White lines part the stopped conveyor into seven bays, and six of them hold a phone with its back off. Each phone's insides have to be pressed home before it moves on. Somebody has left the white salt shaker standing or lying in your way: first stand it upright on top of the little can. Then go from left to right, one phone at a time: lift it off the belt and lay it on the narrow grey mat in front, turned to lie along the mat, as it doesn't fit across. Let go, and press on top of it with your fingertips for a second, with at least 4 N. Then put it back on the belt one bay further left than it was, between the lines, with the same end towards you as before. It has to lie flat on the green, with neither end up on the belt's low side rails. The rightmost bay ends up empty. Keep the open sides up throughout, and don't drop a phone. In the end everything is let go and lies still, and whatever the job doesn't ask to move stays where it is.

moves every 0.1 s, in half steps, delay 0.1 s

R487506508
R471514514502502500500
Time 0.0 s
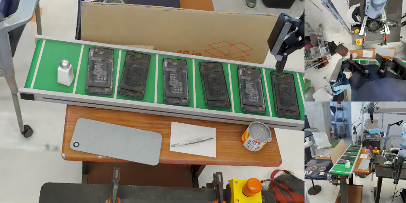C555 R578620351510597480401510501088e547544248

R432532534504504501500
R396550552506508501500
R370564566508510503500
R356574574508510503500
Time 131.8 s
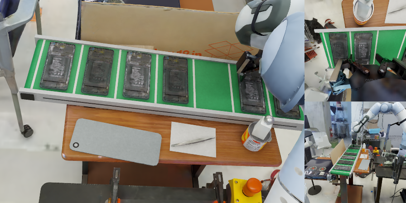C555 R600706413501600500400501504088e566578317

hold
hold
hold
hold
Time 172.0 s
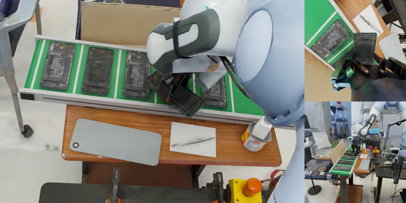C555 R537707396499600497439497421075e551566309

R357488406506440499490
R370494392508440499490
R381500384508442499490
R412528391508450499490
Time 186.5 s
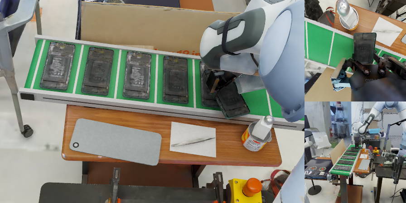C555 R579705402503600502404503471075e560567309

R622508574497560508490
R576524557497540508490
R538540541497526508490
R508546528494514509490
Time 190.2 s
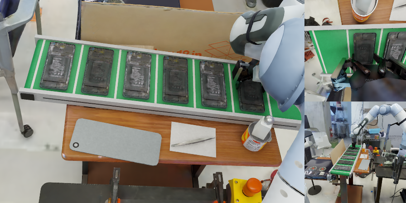C555 R598715413500600500400500504079e568583320

R500498498500500500505
R500476502
R497458504
R498408502
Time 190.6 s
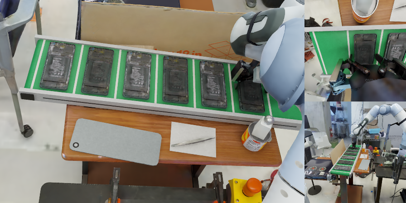C555 R599715413500600499400500504088e568582319

R498364502
R496360499
R495374495
R493422493
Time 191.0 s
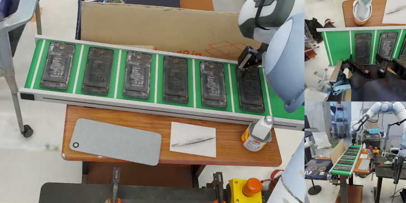C555 R599699414500600500400500504088e566576316

R493464491
R493494491
R495504493
R495502495
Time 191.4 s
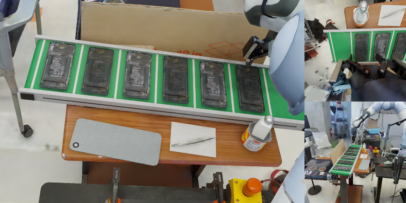C555 R599692413500600499400500504088e565572313

hold
R498496502
R498496502
R500496502
R500496502
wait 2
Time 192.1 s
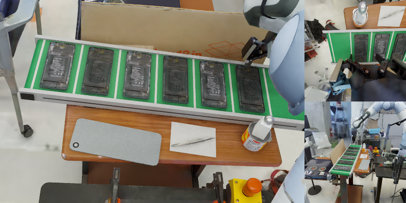C555 R598692413500600499400500504088e565572312

hold
hold
hold
hold
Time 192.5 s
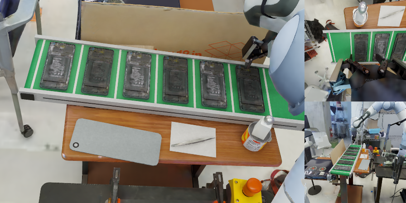C555 R599692413500600500400500504088e565572312

hold
hold
hold
hold
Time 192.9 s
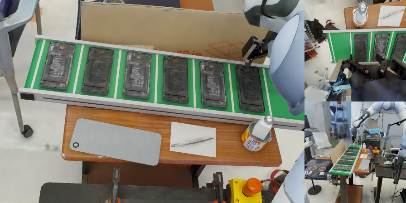C555 R599692413500600500400500504088e565572312

hold
hold
hold
hold
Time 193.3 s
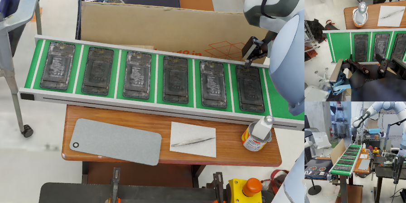C555 R598692413500600499400500504088e565572312

hold
hold
hold
hold
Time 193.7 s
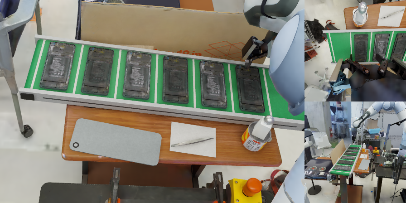C555 R598692413500600499400500504088e565572312

done
